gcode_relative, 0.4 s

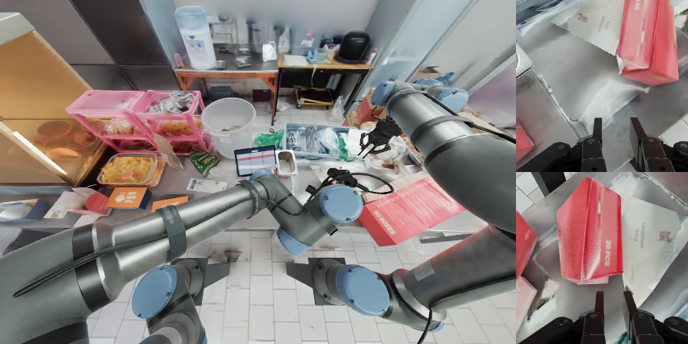R 505 -504 214, -33 34 -88, 72 69 0, 18. L 289 -254 219, 38 -29 -88, -61 -79 0, 26. Camera 76 1 768, 52 0 -86, 0 -100 0

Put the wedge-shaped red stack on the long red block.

T1 G91 G1 X-4.4 Y0.0 Z-44.5 A0.2 B0.1 C8.2 S18.9
T2 G91 G1 X4.2 Y-58.7 Z-48.9 A0.0 B0.5 C-2.8 S25.8
